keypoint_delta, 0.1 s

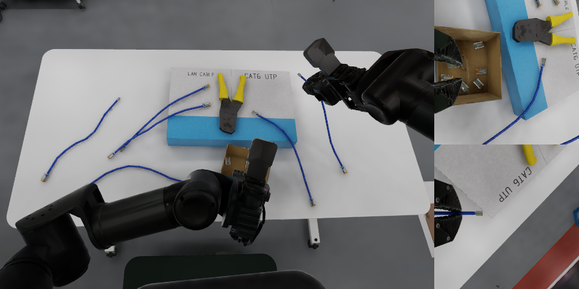R 307 716 512, -10 78 62, 70 -39 60, 4. L 128 756 242, 16 83 54, 96 -1 -28, 20. Camera 862, 6 92 40, 100 -6 0

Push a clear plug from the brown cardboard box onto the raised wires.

R490494500490500496479502495 L500500500505500498496500500
